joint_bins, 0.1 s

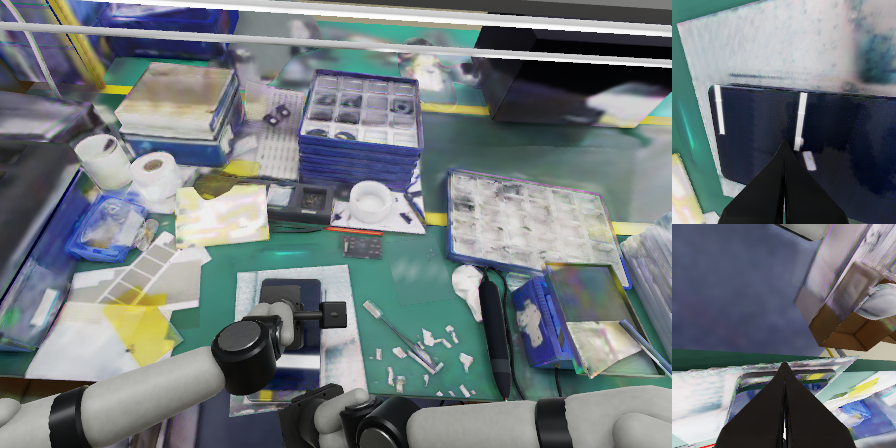R joints 56 155 60 -144 -32 0 -24, 297 -32 22, 22 36 -91, -34 90 27, 0. L joints -40 22 -69 -100 -16 61 -42, 450 -18 29, 27 -15 -95, -96 -1 -27, 0. Camera 254 -65 653, 55 -6 -84, -4 -100 4

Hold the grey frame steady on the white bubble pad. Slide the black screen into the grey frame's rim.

128 128 128 128 128 128 128 0 129 130 127 124 128 130 130 0
